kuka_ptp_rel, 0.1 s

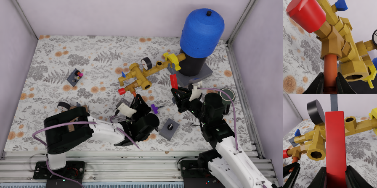R joints 18 40 22 4 -18 13, 270 -171 225, 80 56 -23, 49 -82 -29, 18. L joints -71 108 51 28 -72 -88, 278 -15 147, 99 6 -15, 16 -48 86, 13. Camera -161 4 956, 49 -4 -87, -1 -100 4

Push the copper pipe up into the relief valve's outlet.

R: GRIP(0.0)
L: PTP_REL {A1 -0.03, A2 0.21, A3 0.31, A4 -0.43, A5 -0.34, A6 -0.35}
L: GRIP(0.0)
